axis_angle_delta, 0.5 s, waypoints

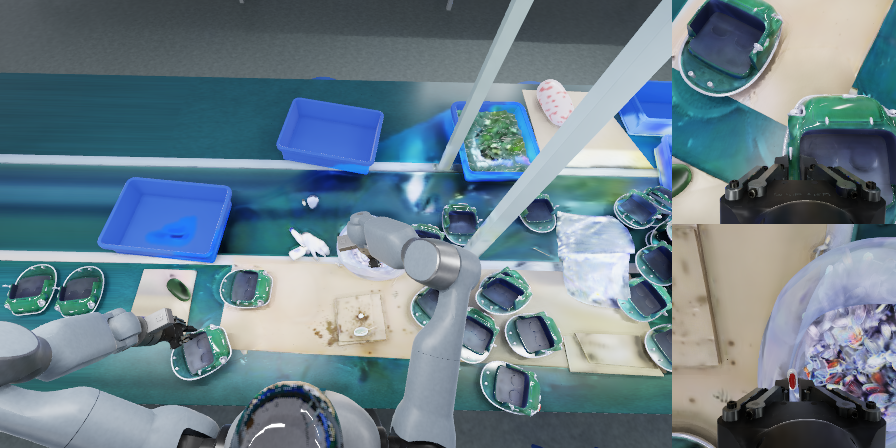R 541 -203 56, 2 -26 -97, 100 9 -1, 11. L 287 381 85, 16 -28 -95, -90 -43 -3, 14. Camera 77 -50 1233, 47 0 -88, 2 -100 1

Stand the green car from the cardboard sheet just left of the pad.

right position: 0.4 0.6 8.5; rotation: 0.03 -1.00 -0.07 0.7; gripper: 0.0
left position: -0.1 -0.1 8.2; rotation: -0.82 0.16 0.55 0.1; gripper: 0.0
